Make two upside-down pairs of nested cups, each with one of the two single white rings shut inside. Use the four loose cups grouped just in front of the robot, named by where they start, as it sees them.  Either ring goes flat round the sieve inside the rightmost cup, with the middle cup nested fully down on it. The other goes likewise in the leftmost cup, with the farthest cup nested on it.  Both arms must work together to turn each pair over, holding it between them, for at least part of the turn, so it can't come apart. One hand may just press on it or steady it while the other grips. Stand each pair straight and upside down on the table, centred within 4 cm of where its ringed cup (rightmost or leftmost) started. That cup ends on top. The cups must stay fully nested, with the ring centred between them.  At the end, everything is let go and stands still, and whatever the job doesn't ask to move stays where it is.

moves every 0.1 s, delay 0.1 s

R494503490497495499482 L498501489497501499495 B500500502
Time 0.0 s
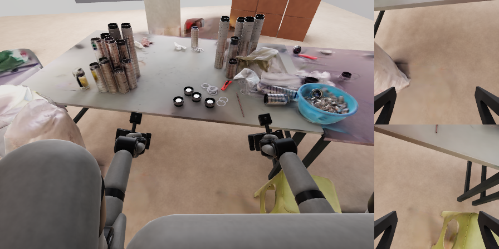C546 R580662381510567573598481504090e574607264 L441660382485567573597523499090e453606265

R489504481494489498482 L498500480495502498495
R487506475492487497491 L495502469492503498500
R490507475492488497500 L495505463491504498500
R492505479493490498500 L497505466492504498500
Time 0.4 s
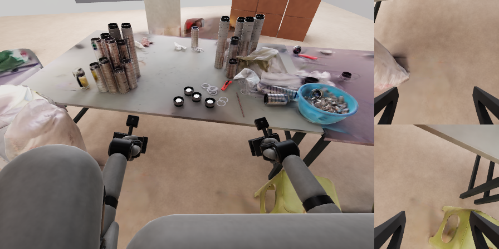C546 R576664375503573568596479519071e579606261 L439660374487572568597522495085e450606260

R491504480493489498500 L497505466492503498500
R490504479493489497500 L497504464491504497500
R490504480494489498500 L497503466491504498500
R491504480494489498500 L496504464491504498500
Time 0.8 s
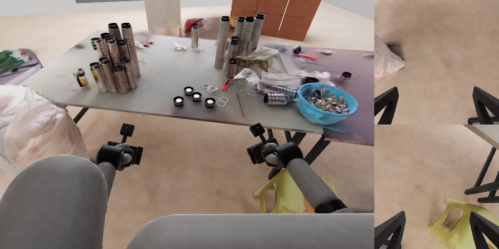C546 R572666367495579561591478535071e586604257 L436662361491579560598519489085e444606250

R491503479493489497500 L498504463491504497500
R491502481494489497500 L497503464491504498500
R491501482494489497500 L498504464490504498500
R492502481494489497500 L499503463490504497500
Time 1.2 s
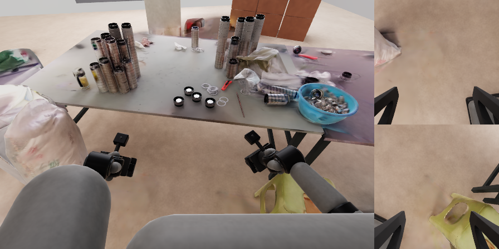C546 R567668358489585552584480550071e592600255 L434663347496586551597515483085e438604242

R491501484494489497500 L497503465491503498500
R493501484494489497500 L498504463491504498500
R492500483494489497500 L499505461491504497500
R492500484495490497500 L498504463491504497500
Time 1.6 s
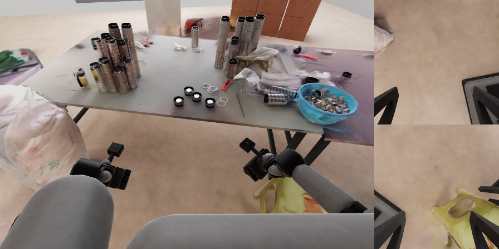C546 R563671349485590541574483564071e597596256 L431664333500591541597511478085e433601235

R491501483494489497500 L499505463490504497500
R491501482494488497500 L499503462490504497500
R493499485495490497500 L498503466492503498500
R492500482494488497500 L501504469492503498500
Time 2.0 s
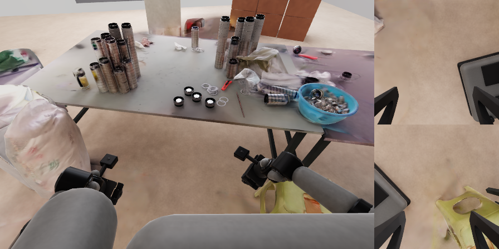C546 R559673341483594530563487576071e601592257 L428665320503595531596506473085e429596228

R489502478492486497500 L502504472493503497500
R493500487495490498500 L502501483495502498500
R496499491496492497500 L504501492498501499500e493493499
R495500489496491497500 L506500498e494494502
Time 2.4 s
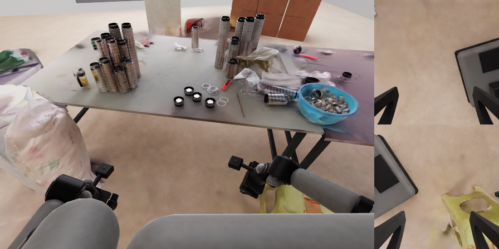C546 R555674332482597519550493586071e603588260 L427666311505597524596502470085e427593223

R493501486495491498500 L502500499
R498501491497494498500 L502499500
R498499495498495498500 L503499500
R497499497498496499500
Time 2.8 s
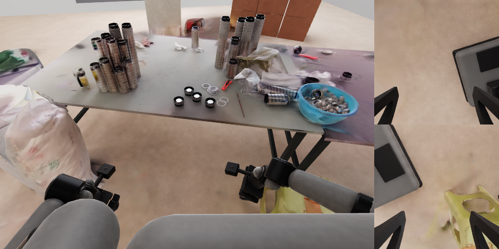C546 R552675327483598511540497591071e604585262 L428666311506597523595501470085e425592224

R496499496498496499500
R496499497498496499500
R495499497498496500500
R497499498499497499500 Le495495503
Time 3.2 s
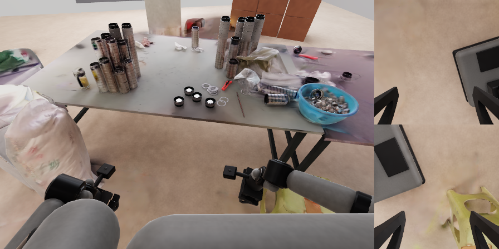C546 R551676324484598506535500594071e604584263 L428666311506597523595501470085e425592224

R496499498499497500500 Le494494503
R496498499
R498497503
R498497503
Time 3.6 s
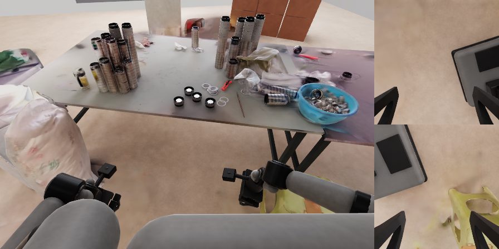C546 R551676322484599504533501594071e604584264 L429665311507597523595501469085e424591224

R498498503
R498498502
R498498502
R498498502
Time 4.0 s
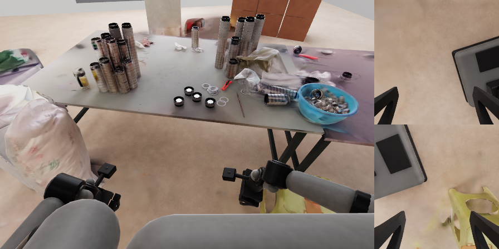C546 R551676322484599504533501594071e604583264 L429665311507597523595501469085e424591224

R499498502
R499499502
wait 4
B505501499
B510501498
B515502498
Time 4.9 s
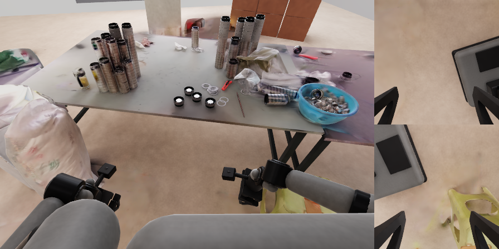C546 R550676323484599504533501595071e604583265 L429665311507597523595501469085e424591225

B518502498
B519503499
B519503499
B519503498
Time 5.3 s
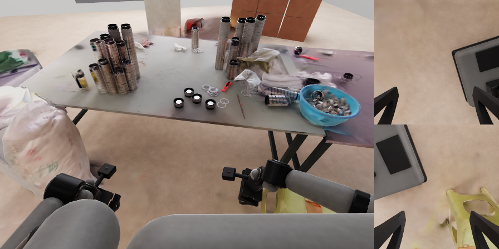C547 R551674324484599504533501594071e604581265 L430663313507597523595501469085e424589226

B519503498
B519503498
B519504498
B519504498
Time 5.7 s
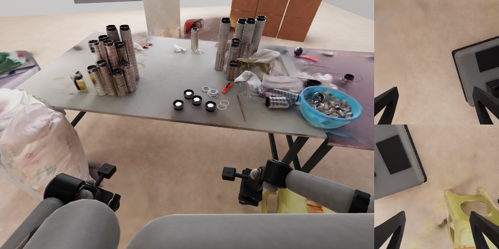C546 R554673324484599504533501595071e607581265 L432663312507597523595501469085e427588225

B519504498
B519503498
B519503498
B519503498
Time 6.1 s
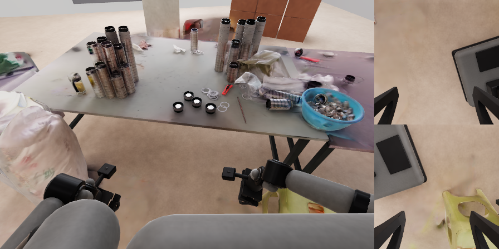C546 R551672325484599504532501595071e605580267 L430662313507597523595501470085e425587226

B519503498
B519504498
B519504498
B519504498
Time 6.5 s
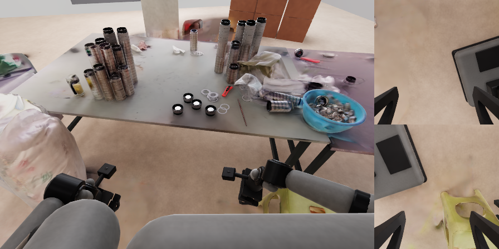C546 R551674328484599504533501594071e604581269 L430663317507597523595501469085e423588230

B519504498
B519503498
B519503498
B519503498
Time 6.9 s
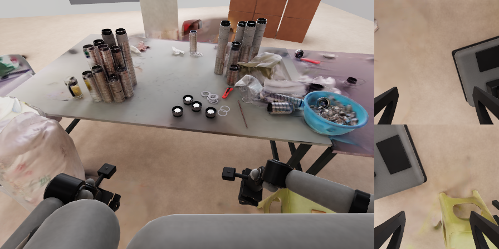C546 R553670323484599504533501595071e606578264 L431660312507597523595501469085e426585225

B520503498
B520503498
B519504498
B519504498
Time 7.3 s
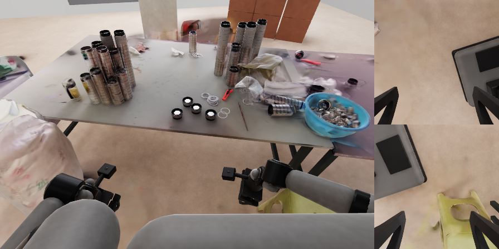C546 R552673324484599504533501594071e605580265 L431662313507597523595501469085e425588226

B519504497
B519503498
B519503498
B519503498
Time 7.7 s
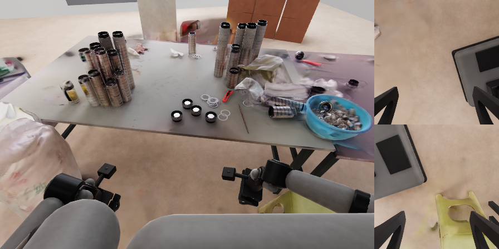C547 R550673322484599504533501595071e603581263 L429663310507597523595501469085e423588224

B519503498
B519504498
B519504498
B519504498
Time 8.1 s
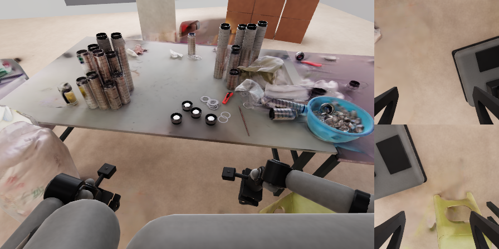C546 R549673325484599504532501595071e602581266 L428663313507597523595501469085e423588226

B519503498
B519503498
B519503498
B519503498
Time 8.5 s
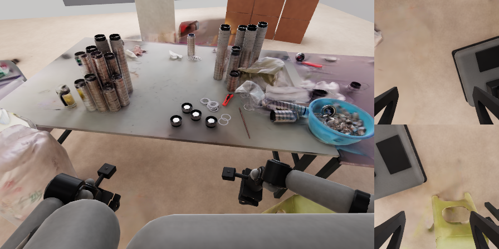C547 R553674324484599504532501595071e607581265 L432663311506597523595501470085e427589224

B519504498
B519504498
B519504497
B520503498
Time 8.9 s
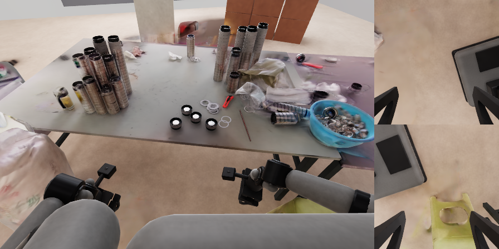C546 R557669326484599504533501594071e609577267 L435659315507597523595501469085e429584228

B519503498
B519503498
B519503498
B519503498
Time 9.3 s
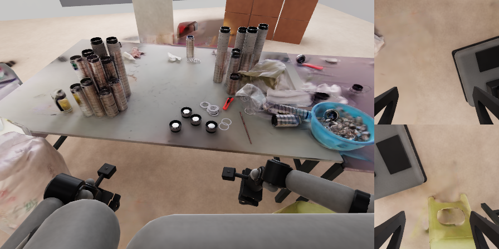C546 R552674324484599504533501594071e605581265 L430663312507597523595501469085e424588225

B519504498
B519504497
B519504498
B519503498
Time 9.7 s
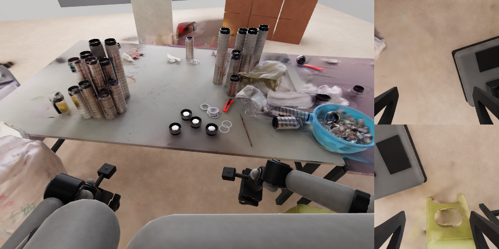C546 R552674325484599504532501595071e605581266 L430663313507597523595501470085e425588226

B520503498
B520503498
B519503498
B519504498
